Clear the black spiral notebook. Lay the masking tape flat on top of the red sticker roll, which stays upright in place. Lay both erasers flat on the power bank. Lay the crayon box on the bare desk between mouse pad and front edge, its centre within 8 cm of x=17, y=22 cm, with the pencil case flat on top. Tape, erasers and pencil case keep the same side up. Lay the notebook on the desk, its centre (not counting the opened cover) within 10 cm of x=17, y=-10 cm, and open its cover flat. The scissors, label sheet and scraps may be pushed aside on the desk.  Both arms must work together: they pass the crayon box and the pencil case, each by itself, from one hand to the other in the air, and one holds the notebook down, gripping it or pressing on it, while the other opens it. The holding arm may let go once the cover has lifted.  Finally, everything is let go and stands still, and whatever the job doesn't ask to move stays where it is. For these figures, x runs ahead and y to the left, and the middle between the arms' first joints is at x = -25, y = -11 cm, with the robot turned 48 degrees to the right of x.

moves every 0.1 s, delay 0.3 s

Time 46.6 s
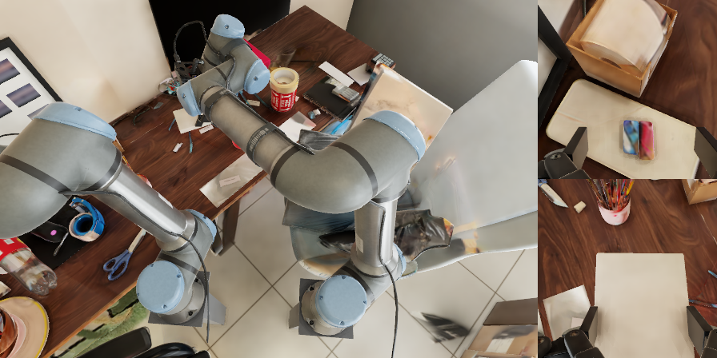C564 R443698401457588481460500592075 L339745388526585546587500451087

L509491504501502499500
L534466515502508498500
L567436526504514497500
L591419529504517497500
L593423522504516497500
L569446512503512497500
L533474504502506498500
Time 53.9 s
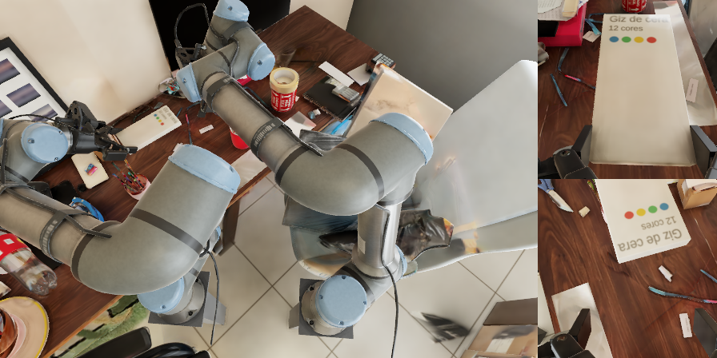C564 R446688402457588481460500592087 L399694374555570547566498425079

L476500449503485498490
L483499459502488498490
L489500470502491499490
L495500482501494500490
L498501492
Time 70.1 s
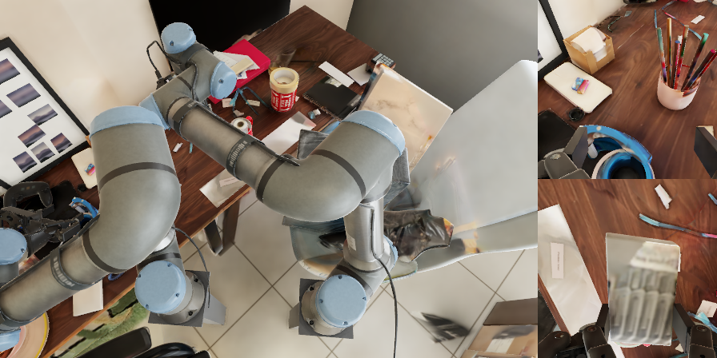C564 R450702408501599510456491589056 L360715335521559578596503471087

L564480578505525495500
L569481571505524495500
L573483563505523495500
L574484555504522495500
L573486546503520495500
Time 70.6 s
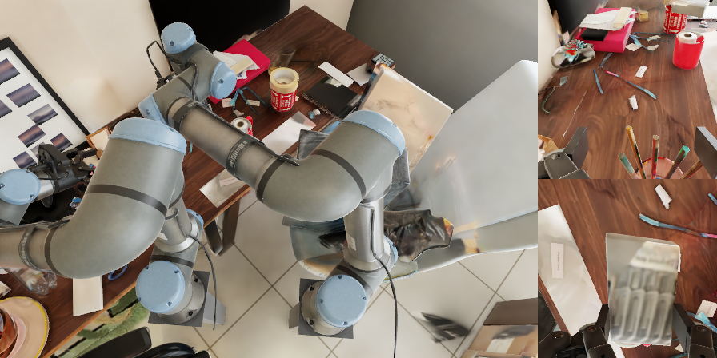C564 R450702408501599510456491589056 L385705373556548568576502436087

L567487538502517495500
L560490530501514496500
L550492522501512497500
L539494515501509498500
L523496508501505498500
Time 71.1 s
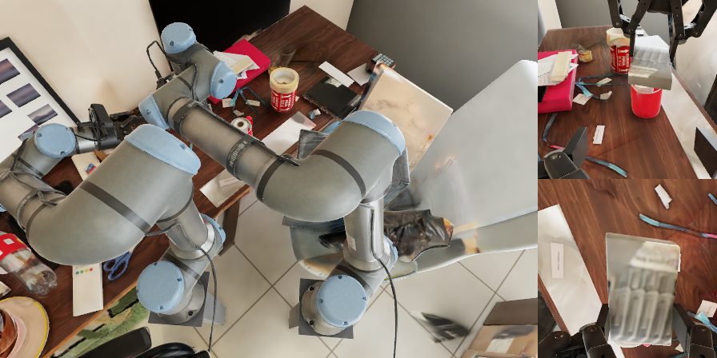C564 R450702408501599510456491589056 L418699394578540548552501415087

L510498504
L502499501
hold
hold
hold
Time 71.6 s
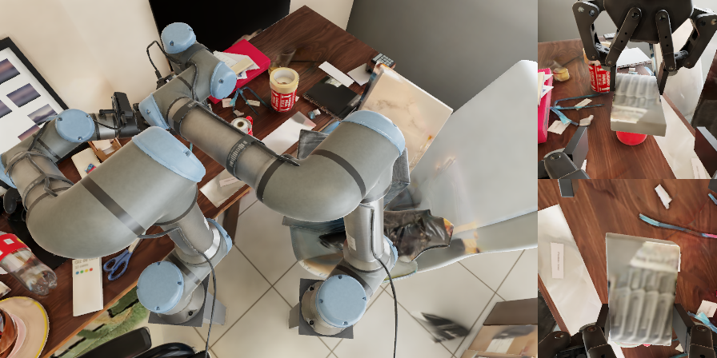C564 R450702408501599510456491589056 L431697399584537540544500410087

L503502503499501502492
L506504505499502503492
L509505506498502503488
L510505505499501502495
L510505505
L511506505
L511505505
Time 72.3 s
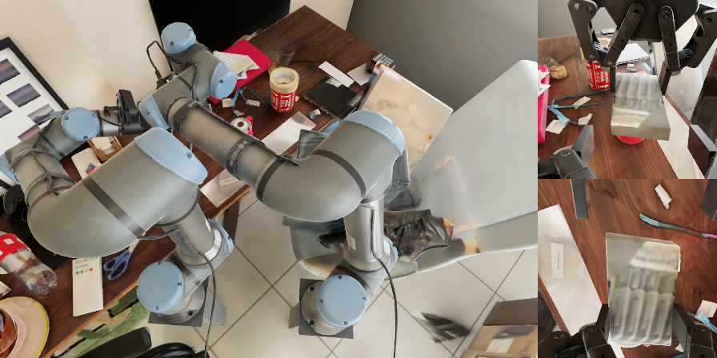C564 R450702408501599510456491589056 L434698401583540538542500409077

L511506505
L511506505
L510506505
L507504503
L503502501
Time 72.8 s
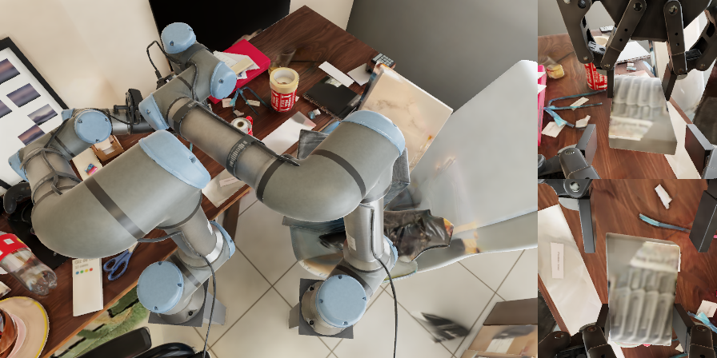C564 R450702408501599510456491589056 L438700403583541538542500409074

L501501500500500500460
L501501500500500500460
L501501500500500500460
L500500500500500500460
L500500500500500500460
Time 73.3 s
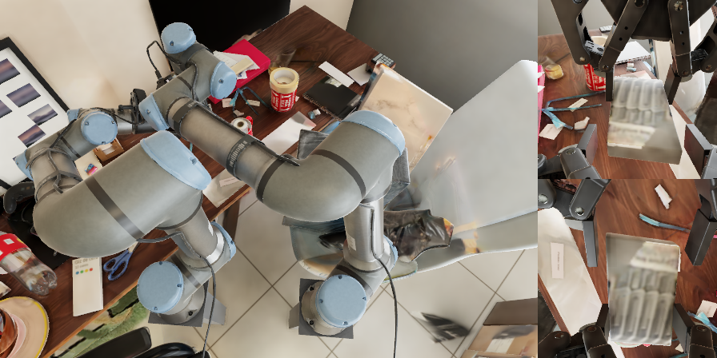C564 R450702408501599510456491589056 L441701404583541538542500409066

L500500500500500500460
L500500500500500500460
hold
R500500499500500500519
R500500499500500500519
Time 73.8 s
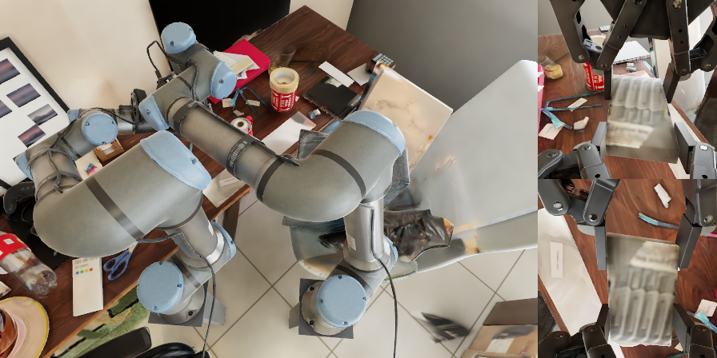C564 R450702408501599510456491589056 L441701404583541538542500409057

R500500499500500500519
R500500499500500500513
R502496501
R504492502
R504492502
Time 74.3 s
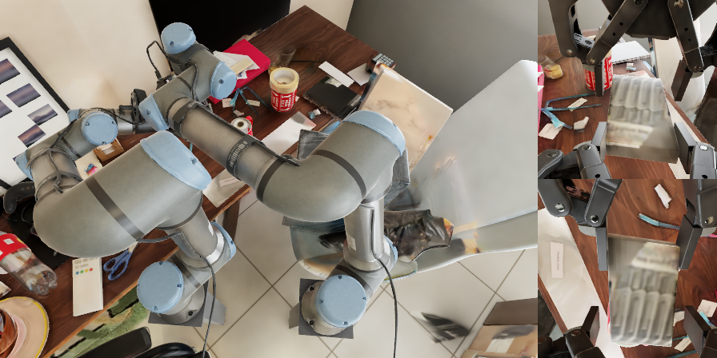C564 R450702408501599510456491589074 L441701404583541538542500409057

R504491503
R503491503
R504490503
R504489503 L500497500
R504487503 L500494500
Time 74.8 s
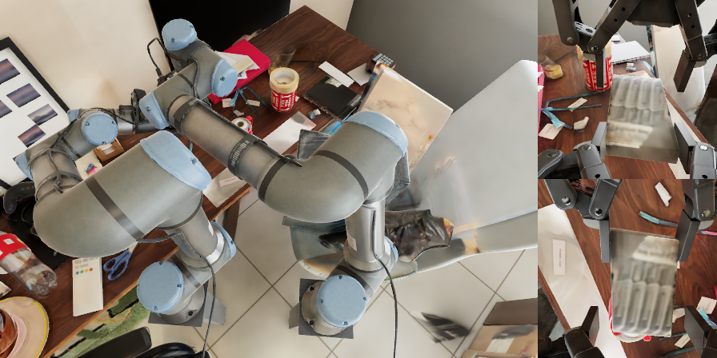C564 R452700408501599510456491589075 L441701404583541538542500409057

R504485503500500500475 L500491500
R504485503500500500475 L500491500
R505485503500500500477 L500491500
R504485504500500500493 L500491500
R503490502 L500494500
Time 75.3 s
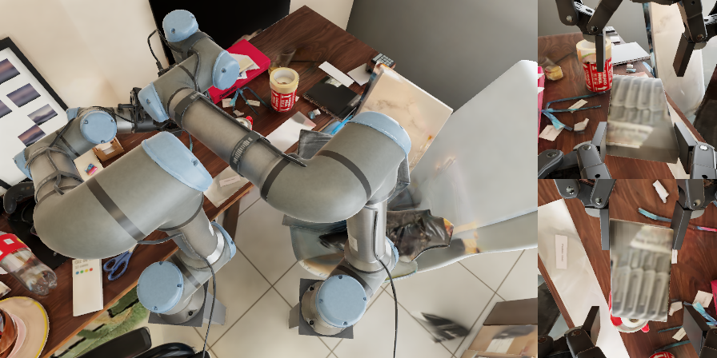C564 R453695409502599510456492589065 L441700404583541538542500409057

R501495502 L500497500
hold
hold
L496499499
L485501495500497500490
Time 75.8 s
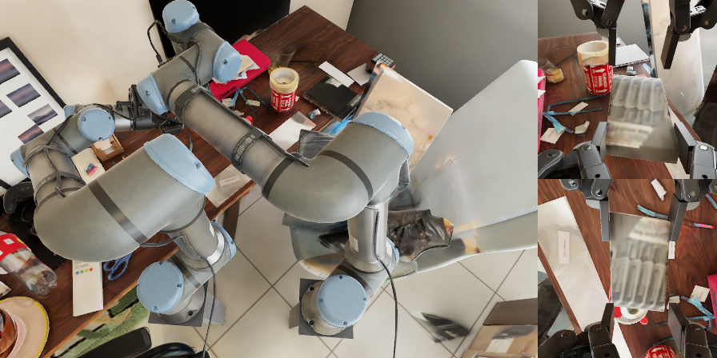C564 R454690410502600510456492589049 L441697404583541538542500409057

L469504488499494501490
L454508479499491502490
L442509470498490503490
L434510460498487503490
L430510451497485502490
L430511442498484502490
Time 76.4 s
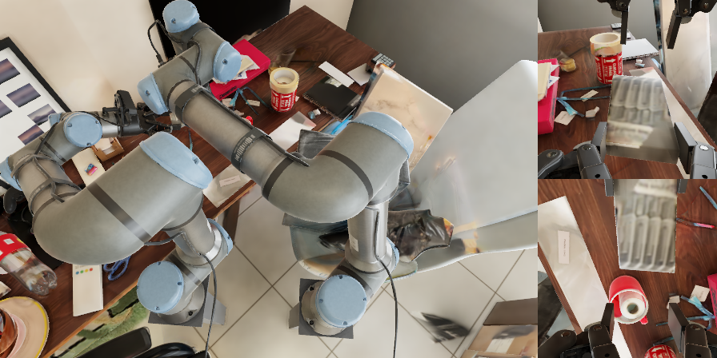C564 R455690410502600510456492589049 L428698399579542544549500413057

L433511435498484501490
L440511429498483501490
L448510425498483501490
L457508423499483501490
L466507425499483500490
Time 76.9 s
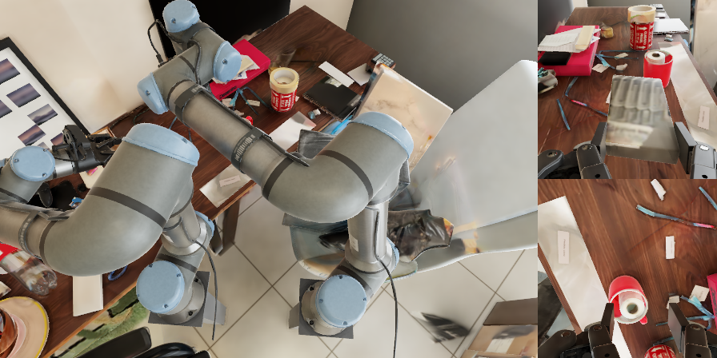C564 R455690410501599510456492589049 L396703376565547560568499427057

L476506429500484499490
L484505435500485499490
L491504441501486499490
L496503449501487499490
L499502458502489500490
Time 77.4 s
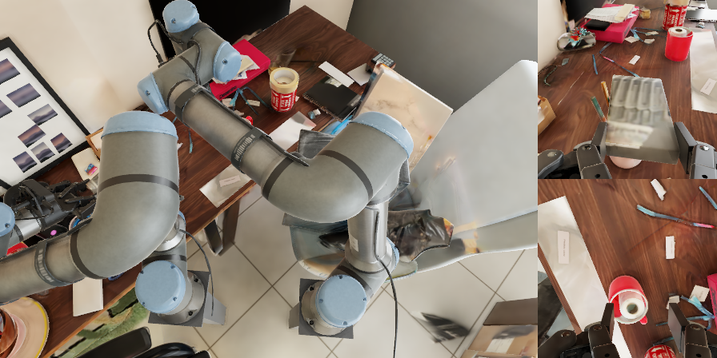C564 R455690410502599510456492589049 L378706343547548574585498448057

L501501468502492500490
L502501477501494500490
L502501486501496499490
L502500494
hold
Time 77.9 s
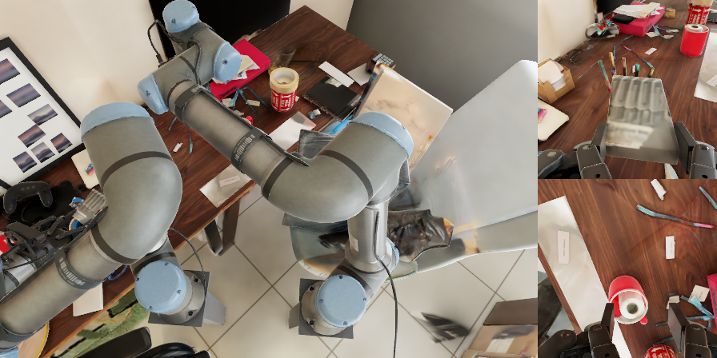C564 R455690410502599510456492589049 L376707322533546583593499464057

hold
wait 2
L497505495500498500490
L487518481500493500490
L476535462501485500490
L471550444502479500490
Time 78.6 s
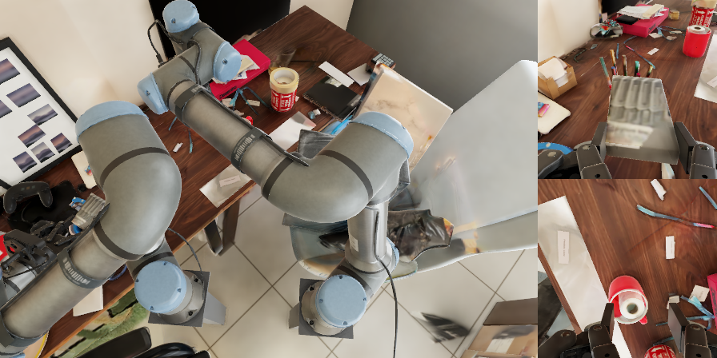C564 R455690410502599510456492589049 L376707320531545584594499466057

L474559434503474500490
L481562431503472501490
L490559436503472501490
L497551446502475501490
L502539459501480500490
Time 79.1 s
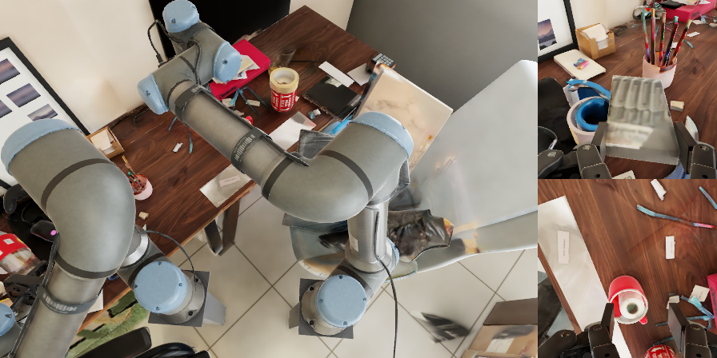C564 R455690410502599510456492589049 L365726299506543590600499494057

L503525475501487500490
L502511489501494500490
L500503498
hold
hold
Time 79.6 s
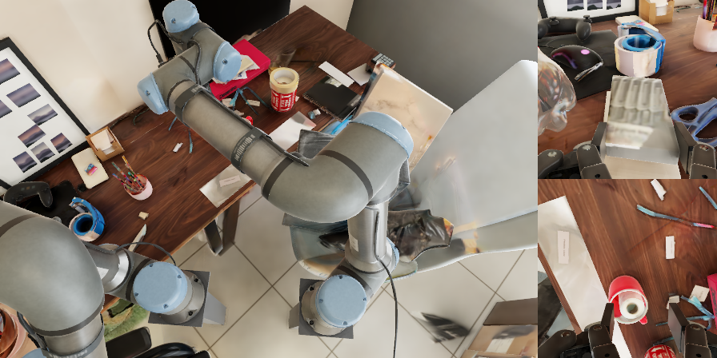C564 R455690410502599510456492589049 L363744279477541588597500526057

hold
R503498500500501501500
R513493501501505501500
R527485501502512503500
R542476501503518504500
R555470500504524505500
R566466497505529506500
R576464493505534507500
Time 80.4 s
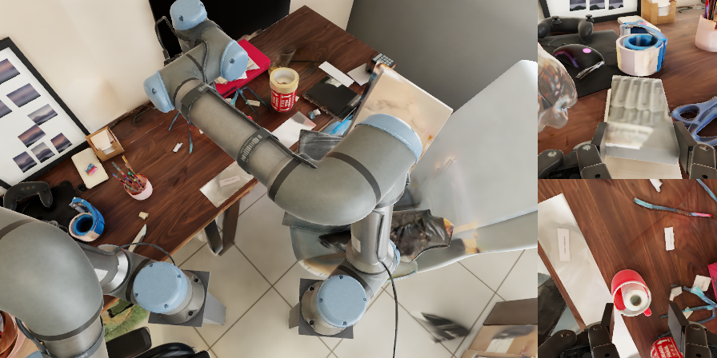C564 R461687411501599511464490593049 L363745279475540588596500527057

R583464488506537509500
R589465483506539509500
R591467477507541510500
R592470471507542511500
R590475465507543512500
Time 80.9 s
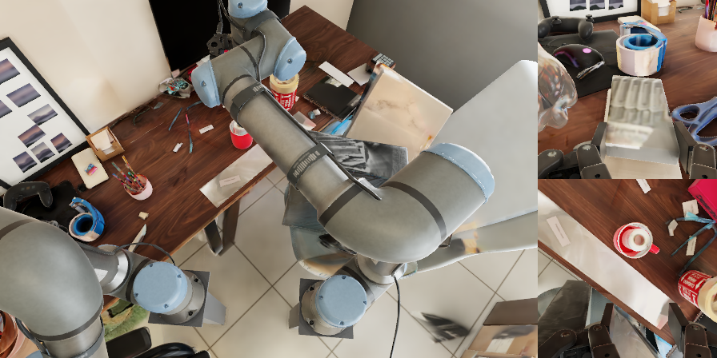C564 R493672407498598520514481597049 L363745279475540588596500527057

R588479460507543513500
R582484457507542513500
R575489455507540513500
R567493455507537512500
R560497456507534512500
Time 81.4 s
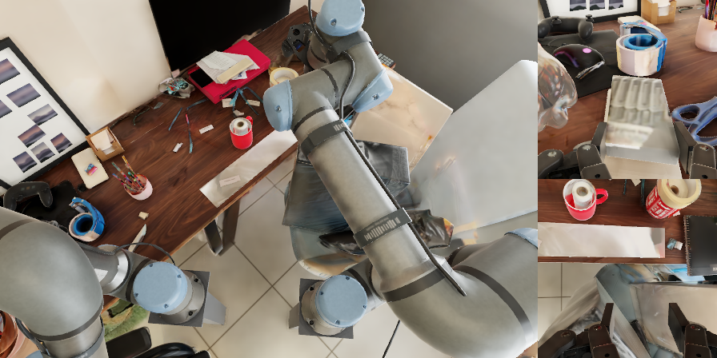C564 R530661394498595531570479568049 L363745279475540588596500527057

R551500459507531511500
R542502464506527510500
R532502470504521508500
R523502477503515506500
R514502486502509503500
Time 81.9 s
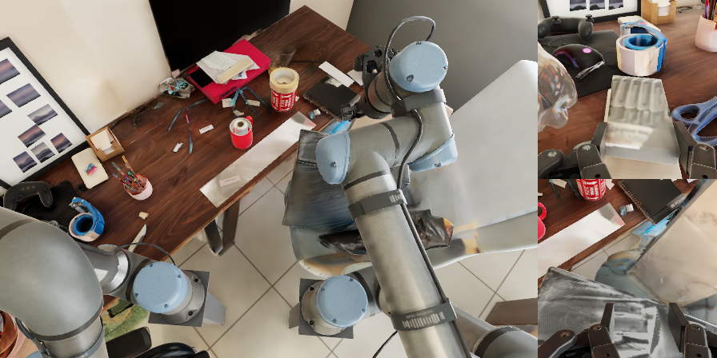C564 R561658371502590543599492512049 L363745279475540588596500527057

R506502493501505501500
R502501498
hold
hold
hold
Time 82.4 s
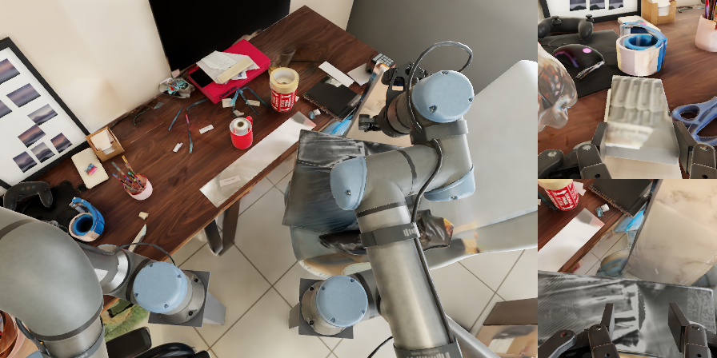C564 R569658364505588546600498493049 L363745279475540588596500527057

L500505500
L500509500
L500512500
L500511501
L500511501
L501510501
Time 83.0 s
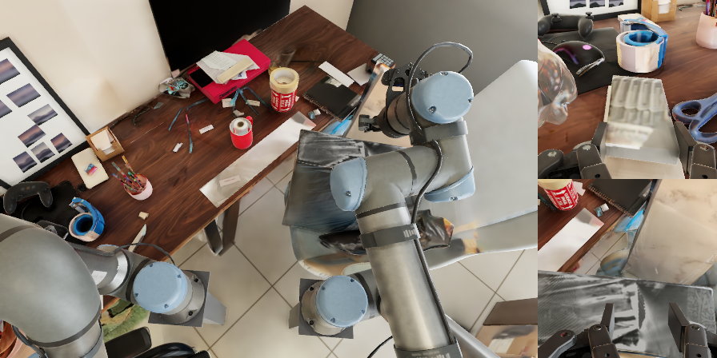C564 R569658363505588546600498492049 L363747278475541588596500527057

L501509501
L501508501
L500505501
L500502501
L500500501500500500517
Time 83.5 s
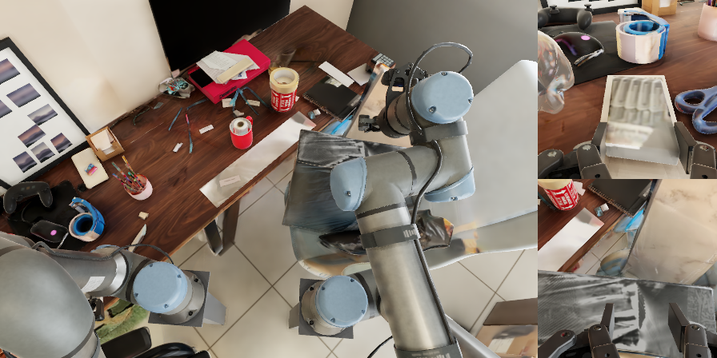C564 R569658363505589546600498492049 L363752278475541588596500527057

L500499501500500500517
L500499501500500500517
L500499500500500500512
L500495500
L500490500
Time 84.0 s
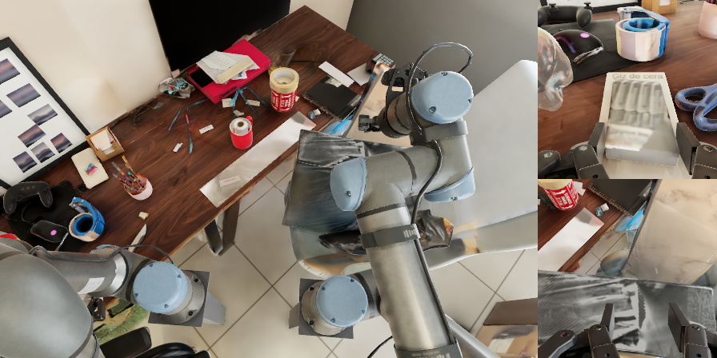C564 R569658363505589546600498492049 L363753279475540588596500527061

L500486500
L500486499
L500487499
L500487499
L500486499499500500478
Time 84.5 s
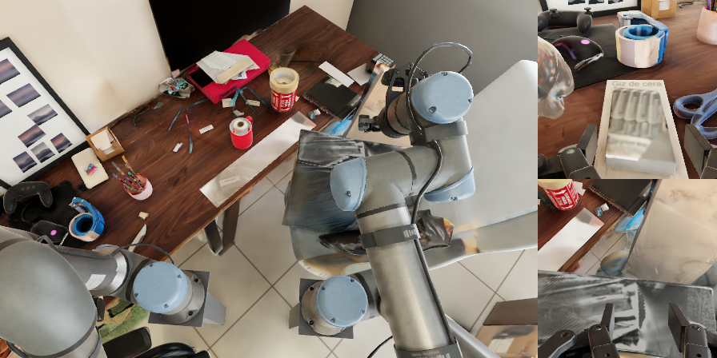C564 R569658363505589546600498492049 L363749279475540588596500527074

L500486499499500500478
L500491499500500500479
L500496499500500500494
hold
hold
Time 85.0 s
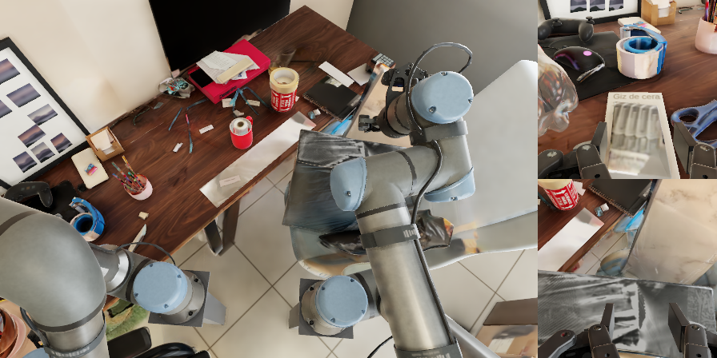C564 R569658363505589546600498492049 L363743279475541588596500527055

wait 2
L500499501499501500500
L499496505498505500500
L498490512496511499500
L497483520493518499500
L496476527491522499500
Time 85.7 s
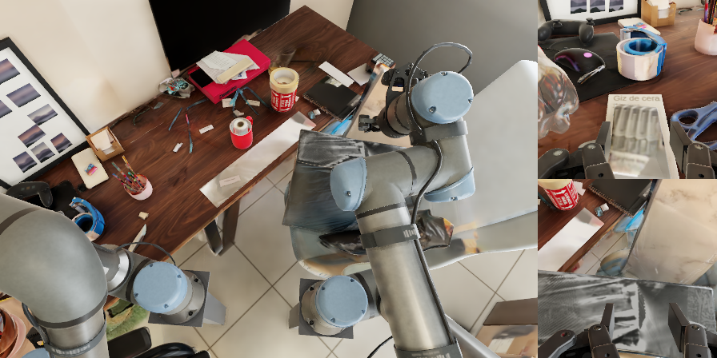C564 R569658363505589546600498492049 L363742279476541588596500526052

L497470535489526500500
L498464542488528500500
L502458549487530502500
L507454554488530503500
L514451557488529505500
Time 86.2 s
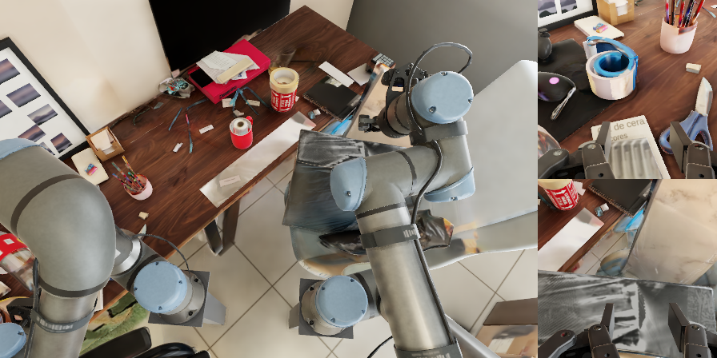C564 R569658363505589546600498492049 L362734288500551586600500500052

L520451557489528506500
L526452554490526507500
L529456548492523506500
L529462540493519506500
L525471530495515504500
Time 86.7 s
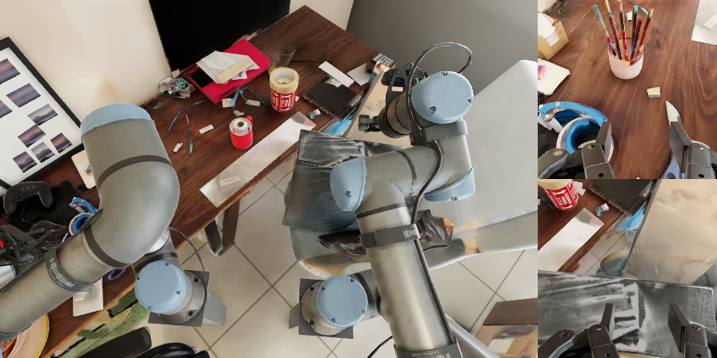C564 R569658363505589546600498492049 L367713312532567567589502455052

L517482518497509503500
L507493507499504501500
L502499501
L500500500
hold
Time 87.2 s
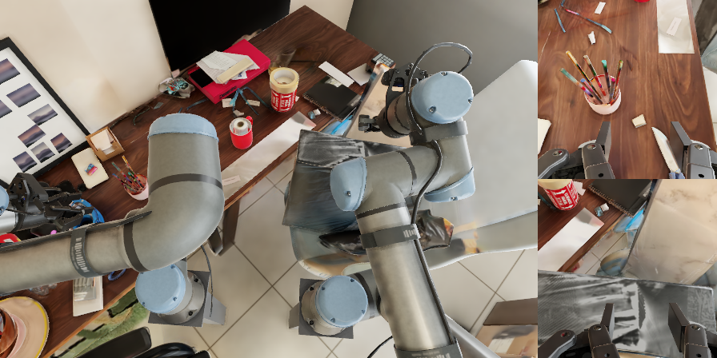C564 R569658363505589546600498492049 L379698329543576549572503431052

hold
L499500501
L498501504499502501500
L495502508497504502500
L492504514496507504500
L489505519495509505500
L488506527495511506500
L487506534494512507500
